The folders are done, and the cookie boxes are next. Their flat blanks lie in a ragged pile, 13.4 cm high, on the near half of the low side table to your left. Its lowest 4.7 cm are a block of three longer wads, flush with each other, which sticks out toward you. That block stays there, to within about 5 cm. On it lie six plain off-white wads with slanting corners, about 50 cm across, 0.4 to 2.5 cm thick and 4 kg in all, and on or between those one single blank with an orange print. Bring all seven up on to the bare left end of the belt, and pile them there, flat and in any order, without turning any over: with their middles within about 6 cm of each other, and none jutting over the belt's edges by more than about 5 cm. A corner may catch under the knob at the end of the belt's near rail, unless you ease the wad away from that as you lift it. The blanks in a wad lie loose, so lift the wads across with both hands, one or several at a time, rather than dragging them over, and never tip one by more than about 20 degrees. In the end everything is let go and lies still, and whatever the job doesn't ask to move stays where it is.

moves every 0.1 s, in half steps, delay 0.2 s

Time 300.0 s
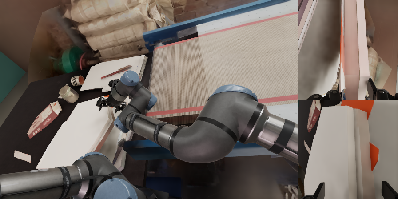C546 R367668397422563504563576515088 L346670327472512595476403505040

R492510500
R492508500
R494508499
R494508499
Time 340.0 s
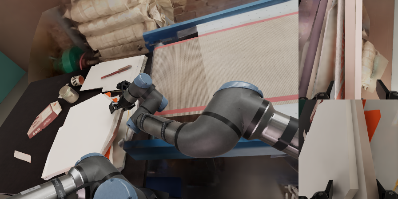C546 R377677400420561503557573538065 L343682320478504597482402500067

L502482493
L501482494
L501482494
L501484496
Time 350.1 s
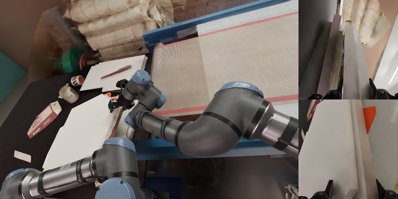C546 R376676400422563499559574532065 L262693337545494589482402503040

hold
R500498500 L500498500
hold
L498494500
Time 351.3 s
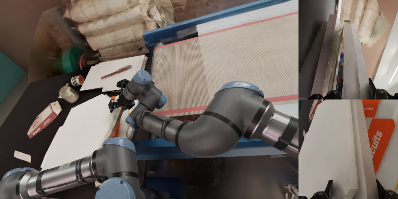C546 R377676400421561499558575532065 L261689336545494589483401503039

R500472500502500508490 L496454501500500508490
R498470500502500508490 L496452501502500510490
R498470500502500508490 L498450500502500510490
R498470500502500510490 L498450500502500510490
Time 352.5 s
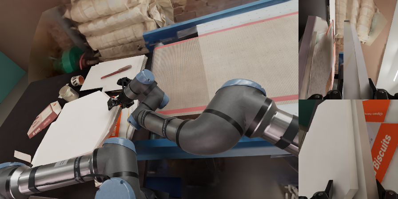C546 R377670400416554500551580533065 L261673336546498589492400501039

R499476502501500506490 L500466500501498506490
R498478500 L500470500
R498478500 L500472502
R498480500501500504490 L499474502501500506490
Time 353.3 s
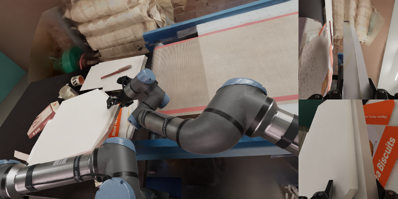C546 R377666400414551500548581533065 L261666336545498589496400500040

R500486502 L500482502501500504490
R500486502 L500484502
R499486502 L500486502
R499486502 L500486502
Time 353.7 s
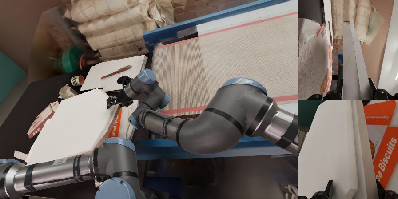C546 R377666400413550500547582534065 L261664336545499589497400500040

R499488502500500502490 L500488502
R498488500 L500488502
R498488500 L500488502499500502490
R498490500501500504490 L500488502
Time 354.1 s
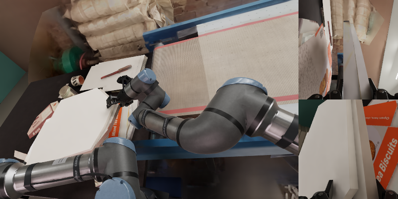C546 R377665400413549500547582534065 L261663336545499589497400500040

R498490500 L500488502
R498492500 L498492500
R500492498 L498492500501500504490
L498492500
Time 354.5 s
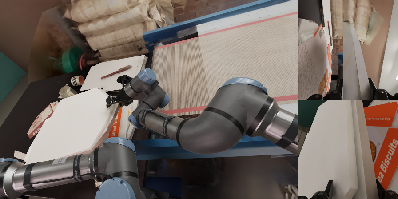C546 R377664400413549501546582534065 L261662336545499589498400500040

R500500498 L500490502
L500490502
L500490502
R500502498 L500492502
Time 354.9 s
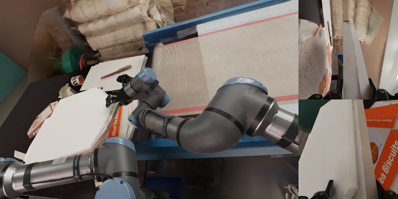C546 R377663400412548501545583534064 L261661336545500589499400500040

L500494502
L500494502
L500496502
L500496502
hold
R500504500
R500504500
R500504500
R502488500 L501482504
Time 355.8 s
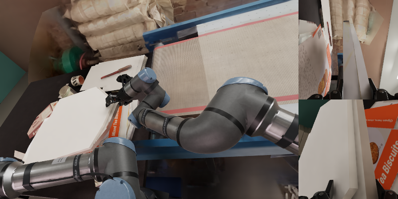C546 R377662400412547501545583534064 L261660336545500589499400500040

R504470499 L503468503
R525448500500502500490 L518444514500504500490
R543430500500504500490 L533428525
R554440501 L540436529500506500490
R558454502500506500490 L543450533500508500490
R556470501500506500490 L540468531500508502490
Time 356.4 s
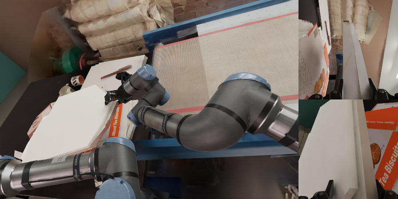C546 R379657400412547501545583534064 L263655337546500589499400500040

R554484501500506500490 L540480529500508502490
R552490502500506500490 L540486529500506502490
R552492502500506500490 L540490527500506500490
R552494502500506500490 L538492528500506500490
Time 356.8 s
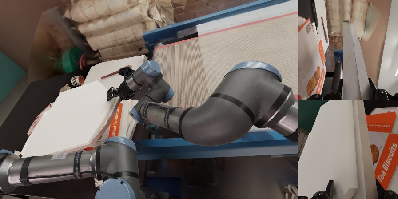C546 R385652400412547503546583533064 L267650340548500588499400500040

R539496501 L530494524
R539498501500506498490 L530496524
R539500501 L530498524500506500490
R544500502500506498490 L533498525500506500490
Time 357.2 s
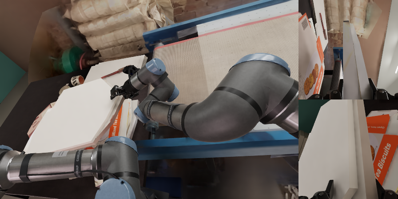C546 R391651401412547505546583532064 L272649343550500586499400500040

R548502501500506500490 L536498528500506502490
R549504500500506500490 L538498528500506502490
R552504502500506500490 L540498529500506502490
R552502502500506500490 L540500529500506502490
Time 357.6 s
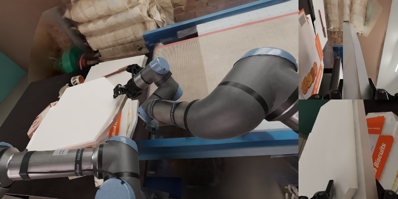C546 R396650401412547507547583531064 L275649346552499585499400500040

R541502500 L533500525
R541502500500506498490 L533500525500506500490
R541502500 L533500525500506500490
R546502501498506499490 L535500526500506500490
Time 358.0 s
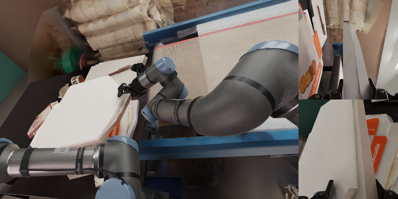C546 R402651401412547509548583530064 L280649349554500584499400500040

R548504501498506500490 L538500528500506500490
R549504500498506500490 L540500529500506500490
R550504502500506500490 L540500529500508500490
R550504502500506500490 L540500529500508500490
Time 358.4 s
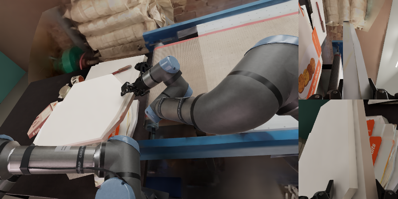C546 R407650401413547511548583529064 L284649352556499583499400500040

R552502502500506498490 L542500529500508500490
R552502502500506498490 L542500529500508500490
R552504502500506498490 L544498528500506500490
R552504502500506500490 L544498530500506500490
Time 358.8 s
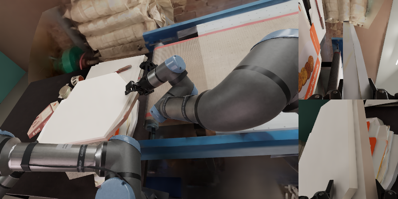C546 R413650401413547513549583527063 L288649355558499581499400500040

R552504502500508500490 L542498531500506500490
R551506500500508500490 L542500531500506500490
R551504500500508498490 L542500531500506500490
R551504500500506498490 L542500531500506500490
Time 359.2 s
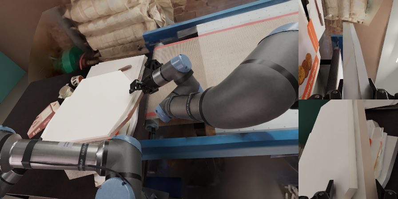C546 R419650402413547516549583526063 L293649359560499580499400500040

R551504500500506498490 L542500531500508502490
R549506500500506498490 L542500531500508502490
R549506500500506500490 L542500531500508502490
R549506500500506500490 L542500531500506502490
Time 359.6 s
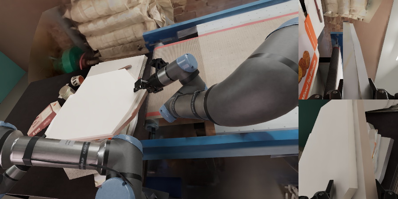C546 R425650402414547518550583525063 L298649362562499579499400500040

R549504500500506500490 L542500531500506500490
R548504501 L542500529500506500490
R548504501500506498490 L540500529500506500490
R548504501500506498490 L540500529500506500490
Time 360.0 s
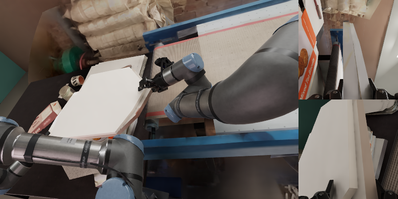C546 R430650402414547520551583524063 L303649365564500577500400500040

R548504501500506498490 L542500529500506500490
R549504500500506500490 L542500531500506500490
R549504500498506500490 L542500531500506500490
R549504500498506500490 L542500531500506500490
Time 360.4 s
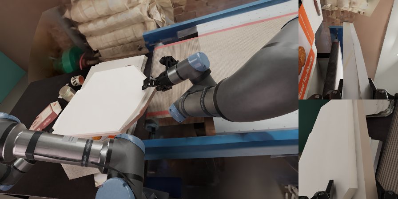C546 R436650402415547522552583523063 L308649369566499575499400500040

R549504498498506500490 L542500531500506500490
R541504498 L535500526500506500490
R541504498500506498490 L535500526500506500490
R541504500 L537500526500506500490
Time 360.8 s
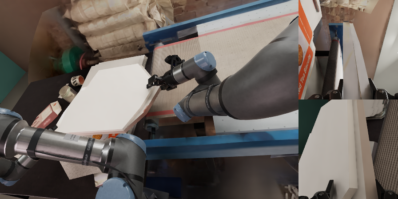C546 R442650403415547524552583521063 L313649372568499574499400500040

R543504500500506498490 L540500527500506500490
R546504501 L542500529500506500490
R546504501500506500490 L542500529500506500490
R548504501500506500490 L542500529500506502490
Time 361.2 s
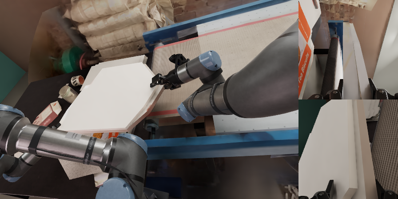C546 R447650403416547526552583520063 L317649375569499572499400500040

R547504499500506500490 L542500529500506502490
R539504499 L535500525
R537504499 L535500525500506500490
R539504499500504498490 L535500525
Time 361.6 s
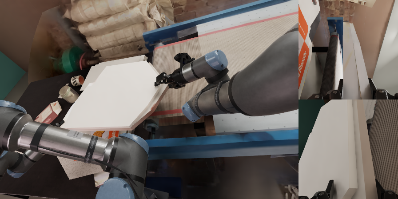C546 R452650403416547528553583519063 L322648378571500571499400500040

R541504500500506498490 L538500528500506500490
R543504500 L540500529500506500490
R545504499500506500490 L542500529500506500490
R545504499500506500490 L542500531500506500490
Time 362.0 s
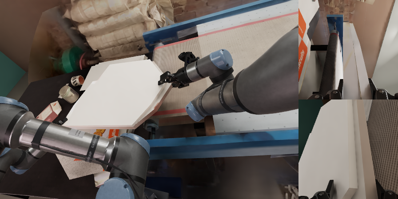C546 R456650403417547530553583518063 L326648381572500569499400500040

R545504499500506500490 L542500529500506500490
R545504499500506500490 L542500529500506500490
R545504499500506498490 L542500529500506500490
R545504499500506498490 L544500528500506500490
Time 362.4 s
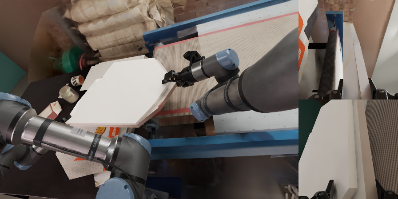C546 R462650403418547532554583517063 L331648384574500567499400500040

R546504501500506498490 L544500528500506500490
R546504501 L544500530500506500490
R546506501498506500490 L544500530500508500490
R545506499 L544500530500508502490
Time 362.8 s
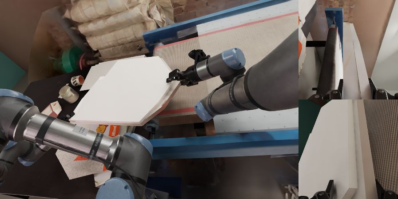C546 R467650403419547534554583515063 L335648388575499566499400500040

R541506498498506500490 L540500527500506502490
R541504498 L540500527500506500490
R541504498500506498490 L542500527
R543504500 L542502527500506500490
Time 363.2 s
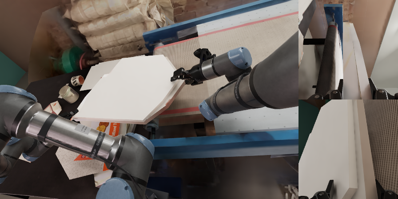C546 R472650404419547536554583514063 L340648391577500564500400500040

R543504500500506498490 L542500529500506500490
R543504500 L544500528500506500490
R545504499500506500490 L544500528500506500490
R545504499 L544500528500506500490
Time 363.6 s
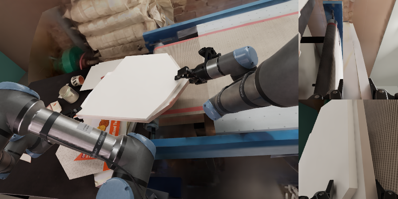C546 R477650404420547538555583513063 L345648394578500562499400500040

R537504499 L537500524
R535504500500504500490 L537500524500506500490
R537504499500504500490 L537500524
R539504499500506498490 L539500526500506500490
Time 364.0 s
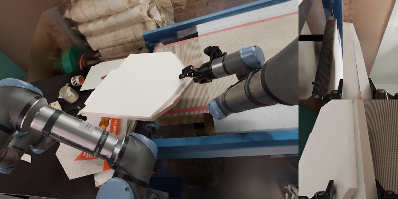C546 R482650404421547539555583512063 L350648397580500560499400500040

R541504498 L542500527500506500490
R541504500500506498490 L542500527500506500490
R543504500500506498490 L544500528500506500490
R543504500500506500490 L544500528500506502490
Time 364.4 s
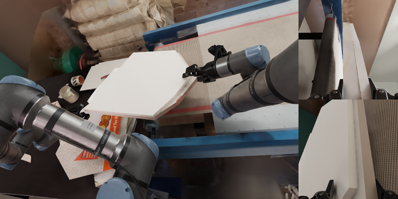C546 R486650404422547541555583511063 L354648400581499559499400500040

R541506500 L542500527500506502490
R541506500498506500490 L542502527500506502490
R541504498 L542502527500506500490
R541504498498506500490 L542502529500506500490
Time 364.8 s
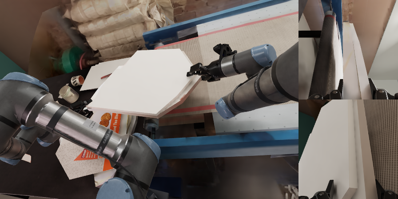C546 R491650404423547543555583509063 L359648403582500557500400500040

R541504500 L544500528500506500490
R541504500500506498490 L544500528500506500490
R541504500 L544500528500506500490
R541504500500506498490 L544500528500506500490
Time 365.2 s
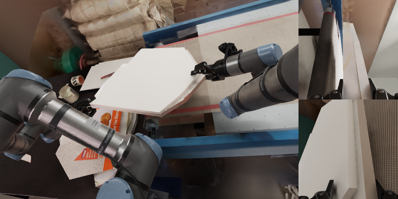C546 R496650405424547544555583508063 L364648407584500555500400500040

R535504500 L536500522
R534504498 L536500522500506500490
R534504498500504500490 L537500524
R537506499500504500490 L539500526500506500490
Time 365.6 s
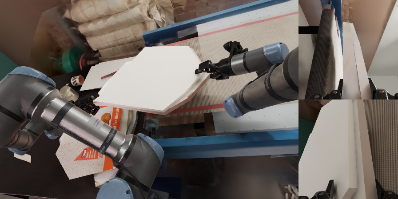C546 R501650405425547546556583507063 L368648410585500553499400500040

R539506499500506500490 L542500527500506500490
R539504499 L543500527500506500490
R541504498500506500490 L543500527500506500490
R541504500 L544500528500506500490
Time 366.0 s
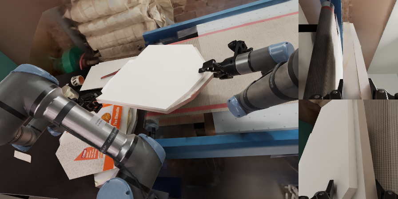C546 R505650405426547548556583506063 L373648413586500551499400500040

R541504500498506499490 L544500528500506500490
R531504501 L534500523
R531504499 L534500523
R533504498498504500490 L536500522500506500490
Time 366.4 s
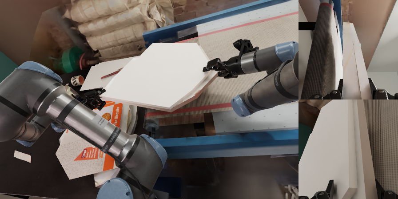C546 R510650405427547549556583505063 L377648416587500550499400500040

R535506500498504500490 L539502526
R537506499500506500490 L542502527500506500490
R539506499 L543502527500506500490
R539504499 L543502527500506500490
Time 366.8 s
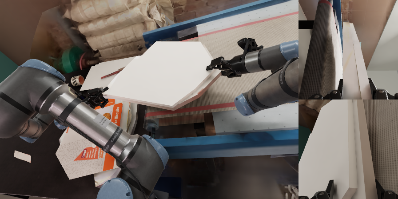C546 R513650406428547551556583503063 L381648418588500548500400500040

R539504499500506498490 L543502527500506500490
R537504499 L542502527500506500490
R537504499500506498490 L542502527500506500490
R537504499 L543502527500506500490
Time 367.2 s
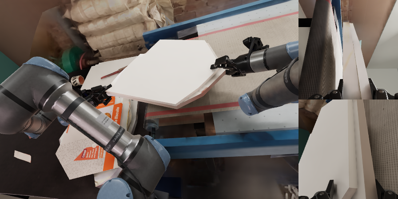C546 R518650406429547552556583502063 L386648422589500546500400500040

R539504499498506500490 L543502527500506500490
R539506501 L544502528500506500490
R539506499498506500490 L546502528500506500490
R539506499 L546502528500506500490
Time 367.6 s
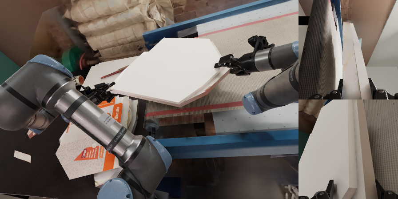C546 R522649406430547554556583501063 L391648425590500544500400500040

R539504499 L546502528500506500490
R537504499500504500490 L543502527500506500490
R535504500500504500490 L542502527500506500490
R535504500500506498490 L541502525500506500490
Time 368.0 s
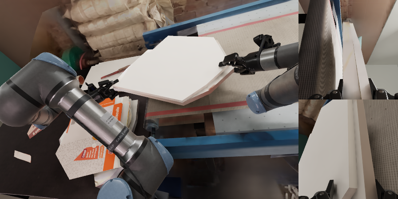C546 R527650406431547555556583500063 L396648428591500542500400500040

R537504499 L543502527500506500490
R537504499 L543504527500506500490
R537504501500506500490 L545504526500506500490
R537506499 L546504528500506500490
